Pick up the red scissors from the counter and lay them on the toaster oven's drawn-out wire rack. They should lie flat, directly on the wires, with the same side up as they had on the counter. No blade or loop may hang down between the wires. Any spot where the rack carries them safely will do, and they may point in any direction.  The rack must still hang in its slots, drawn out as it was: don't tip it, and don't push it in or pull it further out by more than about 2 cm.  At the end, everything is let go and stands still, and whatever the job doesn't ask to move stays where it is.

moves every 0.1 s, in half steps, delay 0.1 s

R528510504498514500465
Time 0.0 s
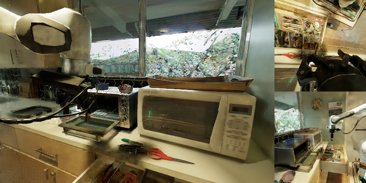C510 R442547360486599510403485521088e365464271

R557518510498528498465
R565520511498530498468
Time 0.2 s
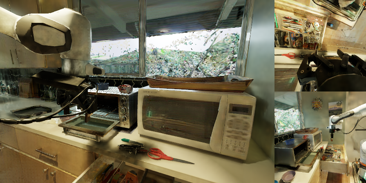C510 R444548360487599511404485525074e365464272

R583524513496536497479
R591526517496540497489
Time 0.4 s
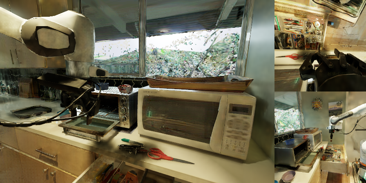C510 R450550361489599511407486534053e367463276

R586524518498538498500
R592526519498538500500
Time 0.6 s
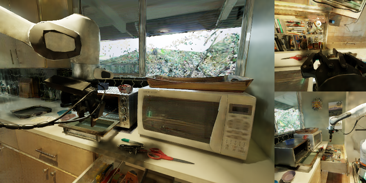C510 R454552361491599511410487541052e369463279

R596528519498542500500
R588524518498538500500
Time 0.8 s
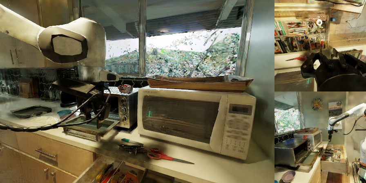C510 R460554362492599511413487549052e372463283

R592526519496540497500
R596528519496542497500
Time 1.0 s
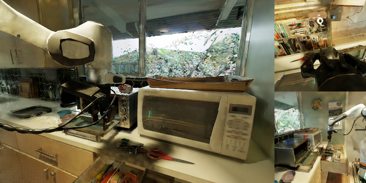C510 R466556363493599511418488556052e375463288

R588524518496538499500
R592526519496540499500
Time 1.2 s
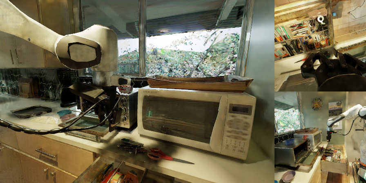C510 R472558364495599511424489564052e378463292

R598530520496542499500
R590526519496538499500
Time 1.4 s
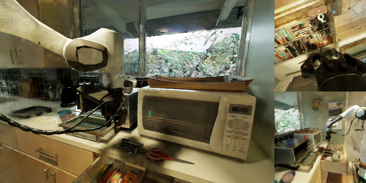C510 R477560365496599510430490571052e381464297

R595530517496540499500
R599532518496542499500
